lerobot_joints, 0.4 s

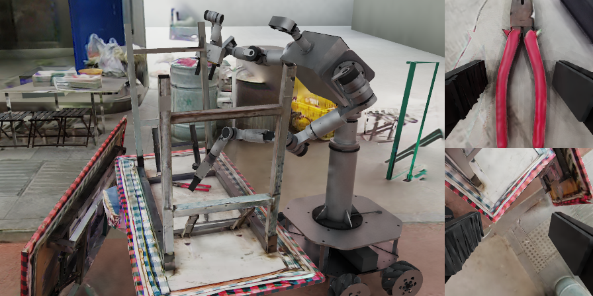R joints 158 7 -51 -110 102 131 6, 295 -526 993, 31 -1 -95, 60 -77 20, 72. L joints -10 101 -31 -34 -18 54 -40, 490 -74 594, 41 -29 -86, -57 -82 0, 72. Camera 1001 1674 1430, -32 -88 -34, -94 35 0
{"right_j1.pos": 157.5, "right_j2.pos": 6.7, "right_j3.pos": -51.0, "right_j4.pos": -109.8, "right_j5.pos": 102.0, "right_j6.pos": 131.2, "right_j7.pos": 6.1, "right_grip.pos": 100, "left_j1.pos": -9.9, "left_j2.pos": 101.4, "left_j3.pos": -30.6, "left_j4.pos": -34.1, "left_j5.pos": -17.7, "left_j6.pos": 54.4, "left_j7.pos": -39.7, "left_grip.pos": 100}

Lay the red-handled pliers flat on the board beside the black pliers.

{"right_j1.pos": 157.5, "right_j2.pos": 6.7, "right_j3.pos": -51.0, "right_j4.pos": -109.8, "right_j5.pos": 102.0, "right_j6.pos": 131.2, "right_j7.pos": 6.1, "right_grip.pos": 100, "left_j1.pos": -9.9, "left_j2.pos": 101.5, "left_j3.pos": -30.6, "left_j4.pos": -33.6, "left_j5.pos": -17.7, "left_j6.pos": 54.0, "left_j7.pos": -39.7, "left_grip.pos": 91}
